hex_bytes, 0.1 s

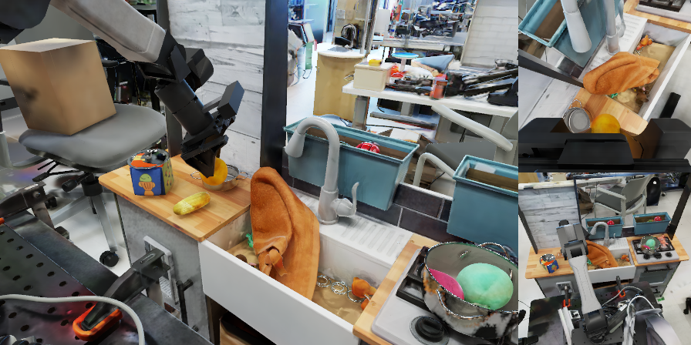R -102 335 651, 52 85 10, -12 19 -97, 48. Camera 599, 0 47 88, 100 0 0

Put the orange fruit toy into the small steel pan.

7D77747FB863853746F0F
